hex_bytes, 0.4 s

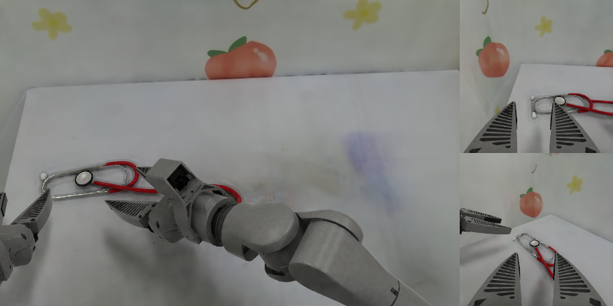R -175 729 405, -71 50 50, 57 -1 82, 69. L -357 743 394, -7 54 84, 100 0 9, 68. Camera 828, 0 84 55, 100 0 0

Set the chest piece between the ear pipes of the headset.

8017FF7FC8008008006BC8008048038008008006A7
